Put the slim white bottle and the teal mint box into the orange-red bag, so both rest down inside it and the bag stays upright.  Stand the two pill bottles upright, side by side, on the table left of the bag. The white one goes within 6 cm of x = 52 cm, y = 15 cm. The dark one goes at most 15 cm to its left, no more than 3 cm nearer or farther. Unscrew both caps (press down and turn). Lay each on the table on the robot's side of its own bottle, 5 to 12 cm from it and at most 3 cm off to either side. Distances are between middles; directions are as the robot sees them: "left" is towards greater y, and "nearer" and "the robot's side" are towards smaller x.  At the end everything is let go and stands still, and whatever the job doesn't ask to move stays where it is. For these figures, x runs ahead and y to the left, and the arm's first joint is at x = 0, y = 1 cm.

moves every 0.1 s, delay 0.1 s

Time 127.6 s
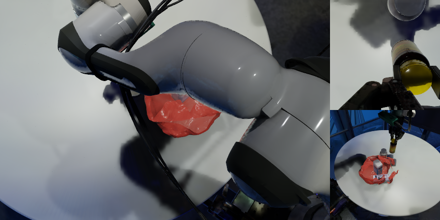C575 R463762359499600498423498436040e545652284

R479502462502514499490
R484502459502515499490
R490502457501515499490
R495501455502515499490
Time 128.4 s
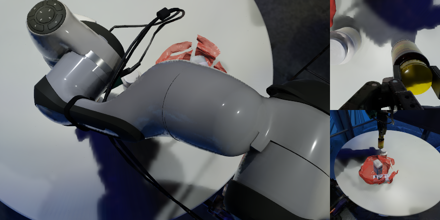C575 R452763334501600497410500456040e542649274

R507498452503515501490
R508498452503515501490
R508498453503514501490
R509498453503514501490
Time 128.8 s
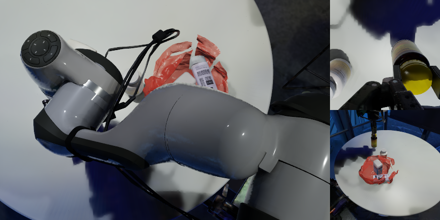C575 R451763317501600497405500469040e544645267

R508498454503514501490
R508498454503515501490
R508498454503515501490
R508498454503514501490
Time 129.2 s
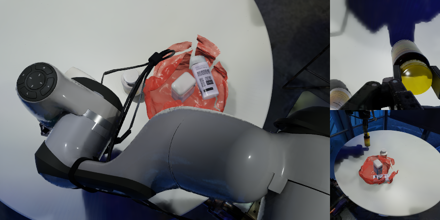C575 R451763303502600497402501481040e546642262

R507499454503514501490
R507500455503514502490
R506503456503514502490
R507504459503513502490
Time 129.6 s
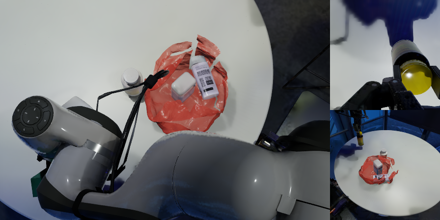C575 R450763291502600497400502491040e548641258

R507504469503510501490
R507508477503508502490
R507510484503506502490
R507512488503505502490
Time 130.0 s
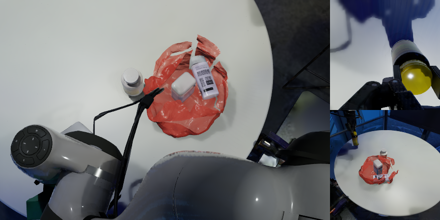C575 R450765280502600498400502499040e549640254

R506512489503504501490
R505510490503504502490
R503508494503503502490
R503509497503503502490
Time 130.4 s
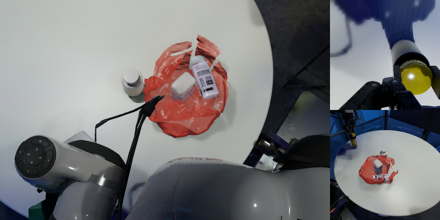C575 R451767277502600498400502502040e548640254

R503511499502502501490
R502513500502502501490
R502514500502502501490
R501513499502502502490
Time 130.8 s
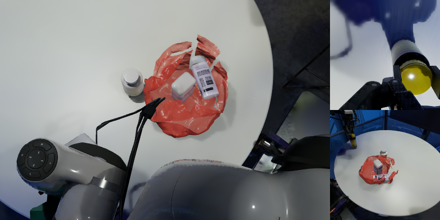C575 R451769277502600498400502502040e548640253

R501510499502502502490
R501507499502502502490
R501505499502502502490
R501504499502502502490
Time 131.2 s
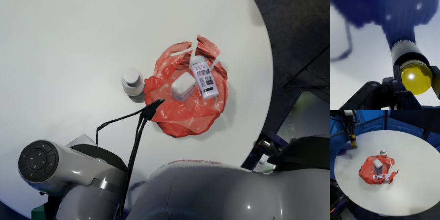C575 R451771277502600498400502502040e547641253

R501504499502502502490
R502504499
R502502499
R502500500
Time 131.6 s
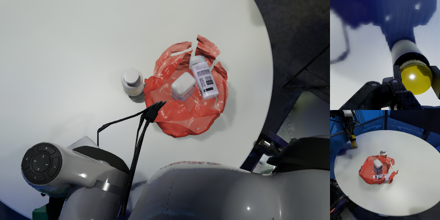C575 R451772276500600499400500504040e547641253

R502499502
R502499503
R502499503
R502499502
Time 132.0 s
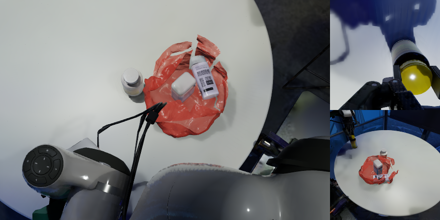C575 R451772276500600499400500504040e547641253

R502499502
R502499501
R502499500
hold
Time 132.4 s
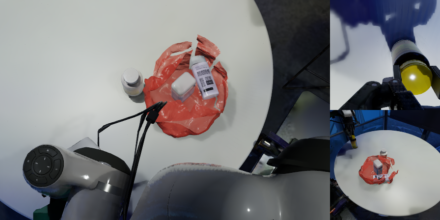C575 R451772277500600500400500504040e547641253

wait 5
R502499499500500499490
R506500499499500498490
R507502499
R507504499499492497490
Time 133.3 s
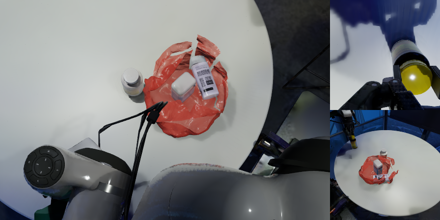C575 R452772276500600500400500504040e547641253

R506505499499483498490
R506507499499475498490
R506510499499472498490
R506512499498470498490
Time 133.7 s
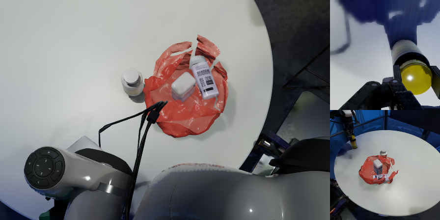C575 R452772276500600501401500489040e548641253

R507515500498470498490
R507517500498470498490
R507519500498470498490
R507521499498469498490
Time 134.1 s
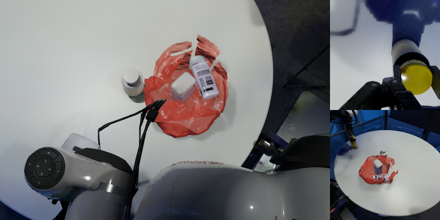C575 R453772277500600501408501461040e548640254

R507522499498469498490
R507523500498469498490
R508525500498469497490
R508525500498469497490
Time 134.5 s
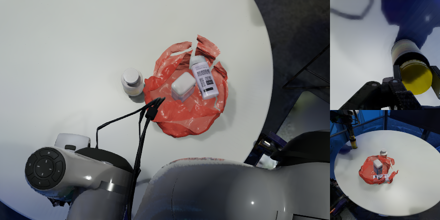C575 R453772277500600501423501436040e548640255

R508526500498469497490
R508527500498470497490
R508527500498470497490
R508528500498470497490
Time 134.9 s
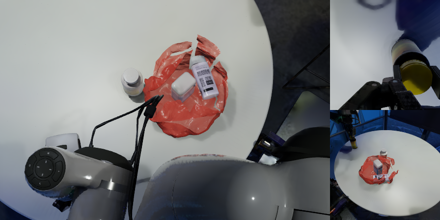C575 R453772277500600501445501416040e548640256

R508528500498469498490
R508528501498469498490
R508528501498469497490
R508529501498469497490
